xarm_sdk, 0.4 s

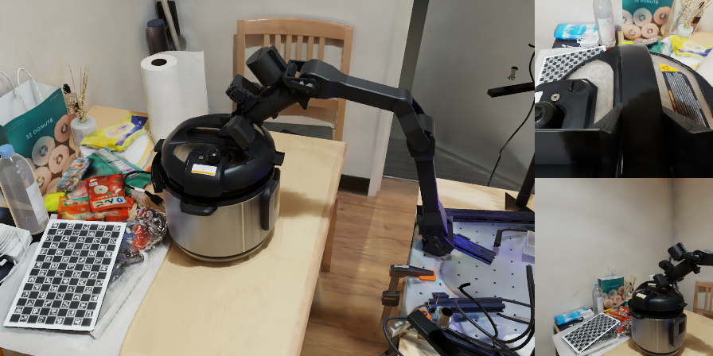R 516 -50 334, 79 -8 -61, -11 -99 -1, 24. Camera 325 951 1030, 7 -77 -64, -99 -10 1
arm.set_servo_cartesian([515.7, -49.8, 333.8, -179.5, -52.3, -6.4])
arm.set_gripper_position(240)

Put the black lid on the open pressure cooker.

arm.set_servo_cartesian([517.9, -51.1, 310.7, -179.1, -52.7, -7.3])
arm.set_gripper_position(5)
